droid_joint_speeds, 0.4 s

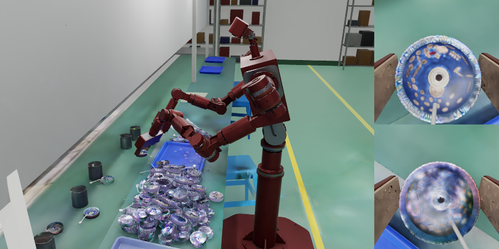R joints 157 -97 -99 -61 13 81 -20, 574 -121 62, 45 28 -85, 54 -84 1, 60. L joints 17 94 -25 -62 -30 65 -32, 594 93 64, 50 -26 -83, -47 -88 0, 61. Camera 122 1766 844, 13 -93 -34, -99 -14 0

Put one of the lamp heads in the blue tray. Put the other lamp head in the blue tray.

[-0.37, -0.10, -0.21, -0.57, 0.20, 0.26, -0.40, 0.33, 0.52, -0.21, 0.09, -1.10, 0.64, 0.57, -0.59, 0.33]
